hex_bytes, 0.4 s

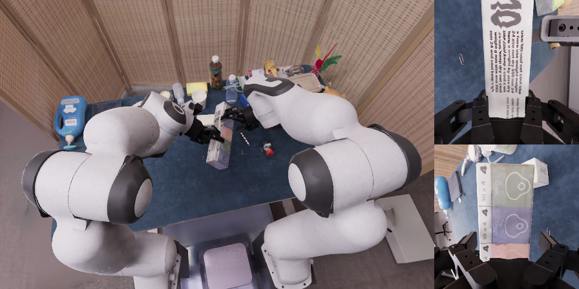R 37 901 556, -68 73 11, 72 69 -9, 85. L -20 912 481, 70 71 -11, 70 -71 -10, 40. Camera 1101, -2 89 46, 100 2 0

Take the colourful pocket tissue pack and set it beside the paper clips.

8AA9DA8C555A7275D00D87EB6FB75887C7A18D6FEC
